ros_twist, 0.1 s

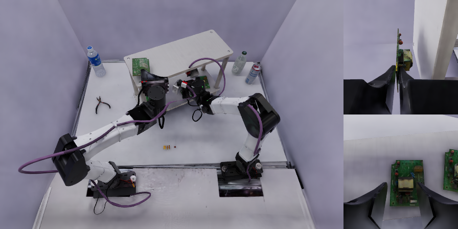R 430 -91 120, 90 23 -37, 25 -97 0, 45. L 328 114 373, 100 3 -1, -1 2 -100, 4. Camera -204 70 941, 50 -7 -86, -10 -99 1

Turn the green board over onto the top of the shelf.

right_twist: {linear: {x: 0.026, y: -0.017, z: -0.070}, angular: {x: -0.07, y: 0.10, z: -0.04}}
right_gripper: {position: 0.046}
left_twist: {linear: {x: 0.001, y: -0.008, z: -0.028}, angular: {x: 0.00, y: 0.00, z: 0.00}}
left_gripper: {position: 0.000}
